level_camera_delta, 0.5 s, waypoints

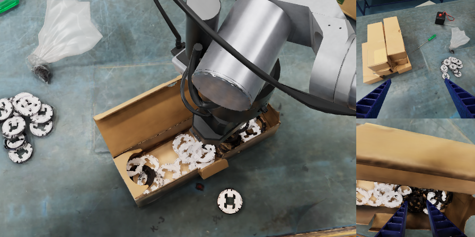R 69 692 267, -4 99 10, 76 -3 65, 37. L -497 465 175, 11 60 79, 99 -1 -13, 103. Camera 727, -1 92 38, 100 1 0

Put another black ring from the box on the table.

R500460501500500500494
